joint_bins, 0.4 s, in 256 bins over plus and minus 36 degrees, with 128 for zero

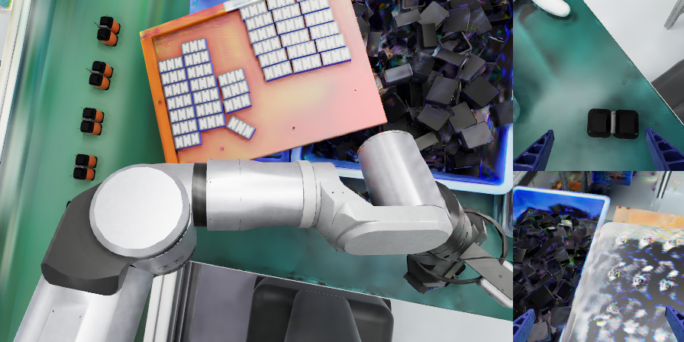R joints -18 -47 -29 -131 -61 90 -81, 442 -321 329, 80 22 -56, 26 -97 -2, 103. L joints -81 17 -82 -77 -76 -48 -32, 234 -190 77, -34 -54 -77, -83 55 -2, 76. Camera 300 38 700, 7 18 -98, 14 -98 -17

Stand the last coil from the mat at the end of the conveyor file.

128 128 128 128 128 128 128 255 123 120 125 135 125 116 129 189
